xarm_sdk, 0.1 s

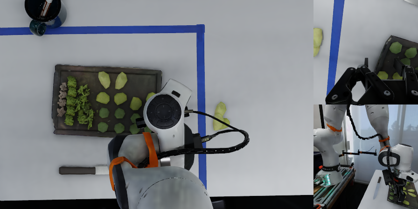R 478 -54 57, -2 0 -100, -9 100 0, 60. Camera 450 -32 1117, 7 -1 -100, -15 -99 0
arm.set_servo_cartesian([477.8, -54.3, 56.5, 179.9, -0.9, -174.9])
arm.set_gripper_position(570)

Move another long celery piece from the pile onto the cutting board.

arm.set_servo_cartesian([471.5, -86.3, 57.4, 179.9, 0.0, -170.5])
arm.set_gripper_position(569)
